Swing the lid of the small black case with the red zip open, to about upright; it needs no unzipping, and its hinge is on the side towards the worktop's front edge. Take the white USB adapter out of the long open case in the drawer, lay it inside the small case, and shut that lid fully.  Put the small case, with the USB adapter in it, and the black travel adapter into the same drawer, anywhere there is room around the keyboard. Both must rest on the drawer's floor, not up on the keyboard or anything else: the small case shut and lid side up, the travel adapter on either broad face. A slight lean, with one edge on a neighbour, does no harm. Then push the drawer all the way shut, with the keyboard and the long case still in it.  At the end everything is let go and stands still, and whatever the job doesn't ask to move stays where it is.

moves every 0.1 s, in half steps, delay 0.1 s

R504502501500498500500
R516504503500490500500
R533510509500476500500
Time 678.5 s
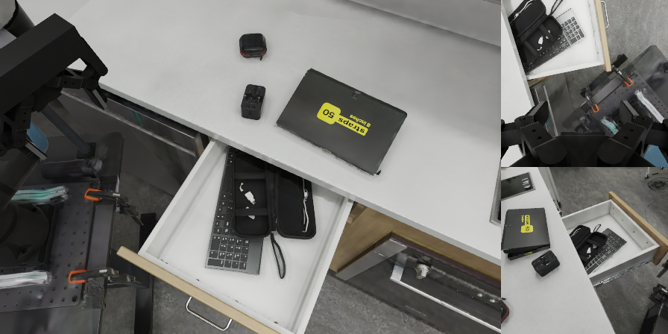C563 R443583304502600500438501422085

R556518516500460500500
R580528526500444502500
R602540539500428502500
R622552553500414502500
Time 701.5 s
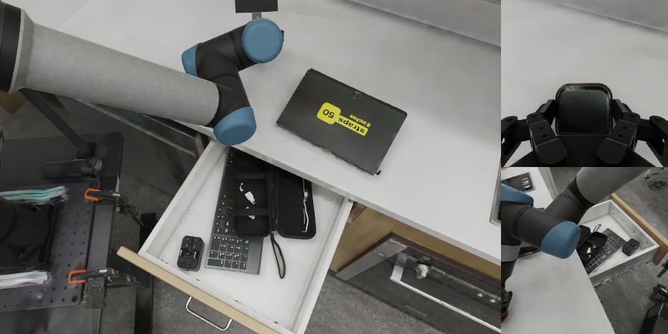C563 R500649422495560580600501506067

R501492488520500500490
R502496492510500500490
R501498494
R503498497
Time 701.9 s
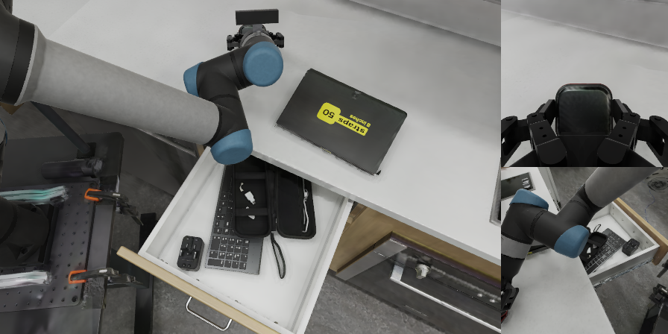C563 R500648421494551586600501506067

hold
hold
hold
hold
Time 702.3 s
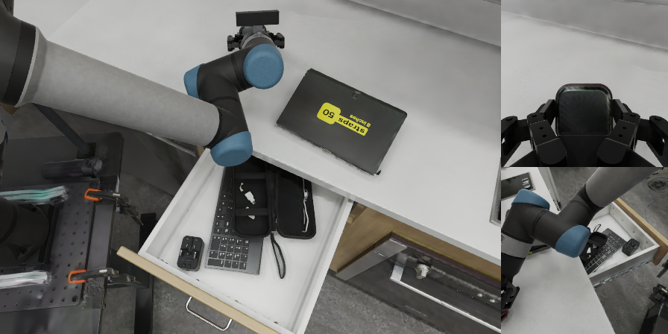C563 R501648420494550587600500506067

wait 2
R500500500500500500518
R500500500500500500518
R500502502484500499518
R500504502468500497518
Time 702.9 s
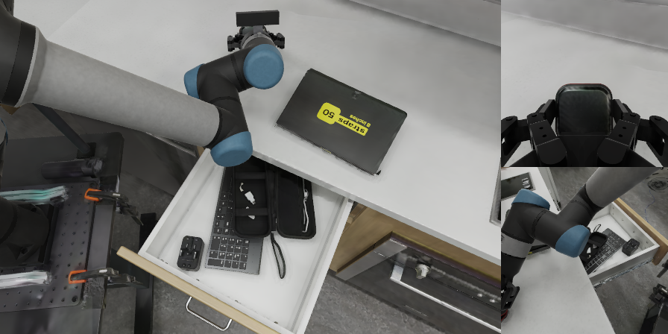C563 R501648420494550586600501506069

R500506502454500496515
R500502502444500496500
R498500502438500495500
R498498502436500494500
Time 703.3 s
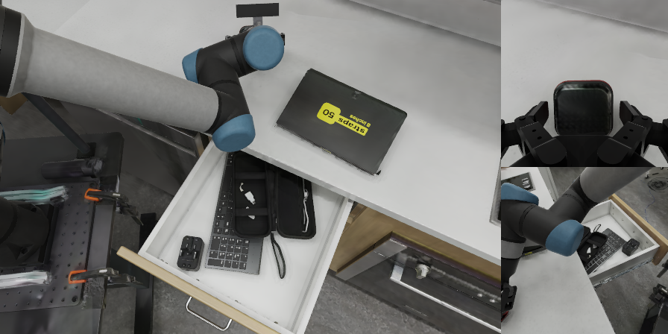C563 R501650420495564577600501506085

R498496502434500494500
R497494503434498494500
R497492503434498494500
R499492504436498494500
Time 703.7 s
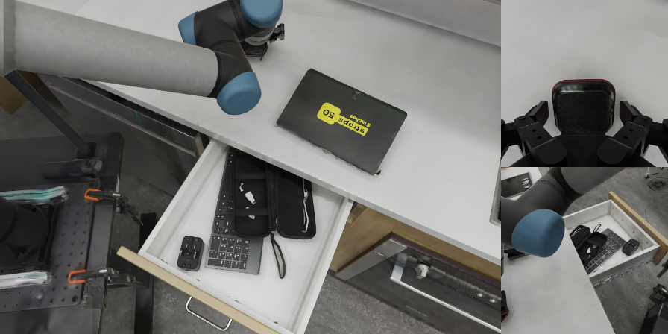C563 R501651420496583556600501506085

R500492502436500494500
R500496502436500494500
R498498502434500494475
R498500502434500494475
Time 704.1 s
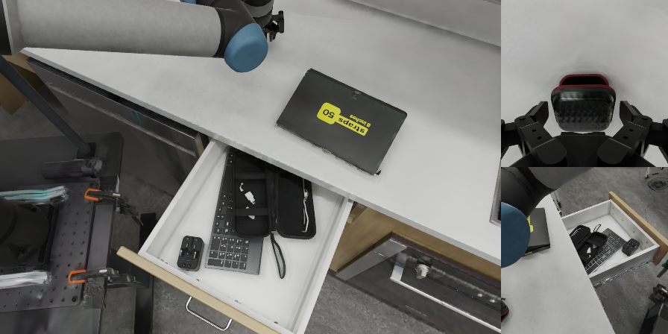C563 R501651420497595532600501506085

R497498503450500495475
R497498503466500497490
R499498504482500498483
R499498504490500500491
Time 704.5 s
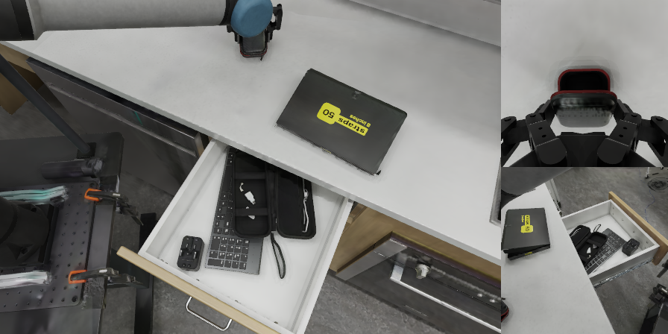C563 R501651420499599510600500506069

R500494502512500501491
R498490498528498502491
R499488494546498504490
R501482488557500502490
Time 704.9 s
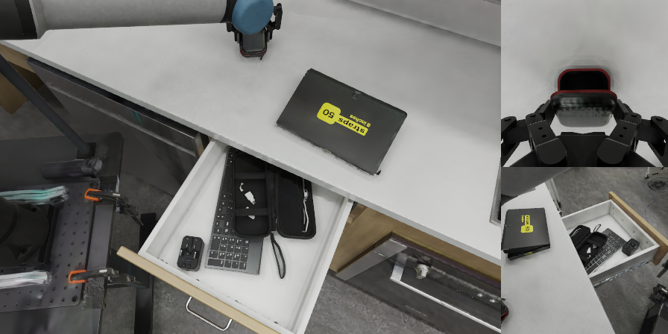C563 R500651420499599511600501506069

R501480484563500503490
R502478482565500502490
R500476480567500502490
R501476478567500502490
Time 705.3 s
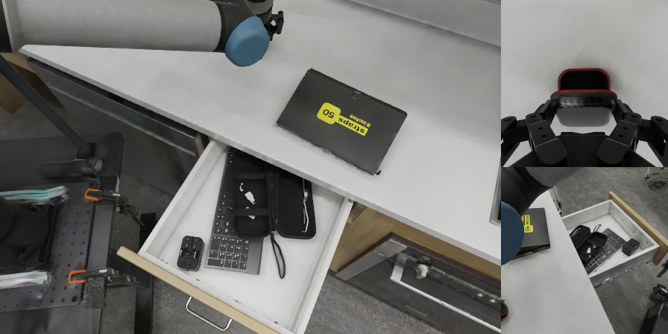C563 R501650419497594534600501506069

R501478478567500502490
R501478476567500502490
R501480476567500500490
R501482476567500500490
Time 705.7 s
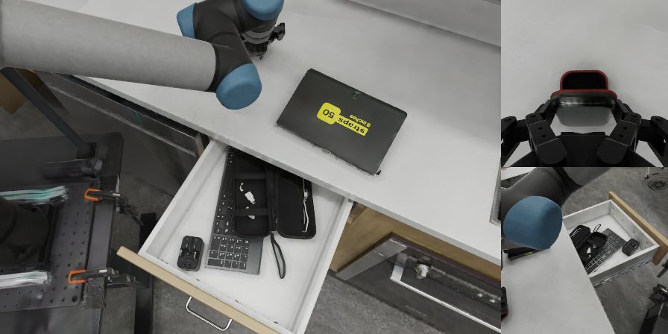C563 R501649417495581558600502506069

R501484476567502500490
R502486474567502500490
R500490480551502501516
R499492484537500500516
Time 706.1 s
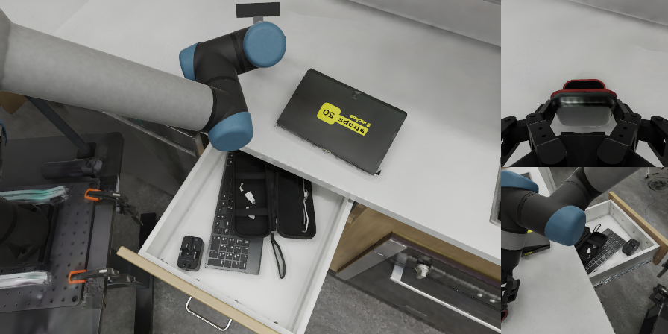C563 R501648414495563577600501506069

R499494487522500501516
R498494491513500499516
R499488485500500498513
R498480479490500498500
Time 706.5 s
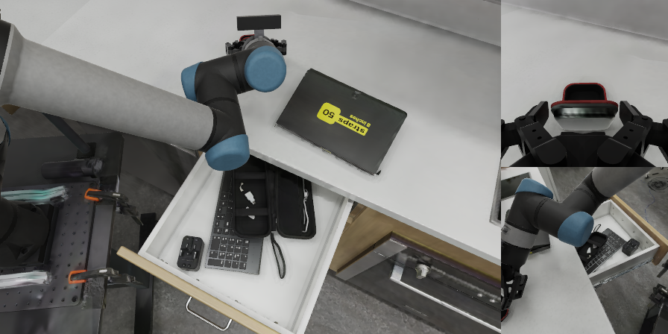C563 R501647413494554584600501506085

R500474473484500499500
R500466471478500497500
R502462470476500497500
R503458468474500496500
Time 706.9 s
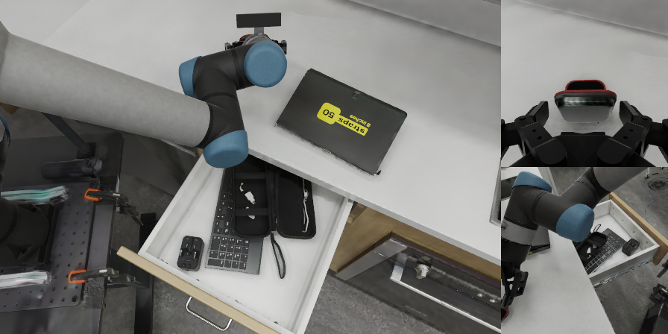C563 R501646411494559580600502506084

R502456470474500496500
R501456469472500496500
R501456469473500494500
R500454471473500494500
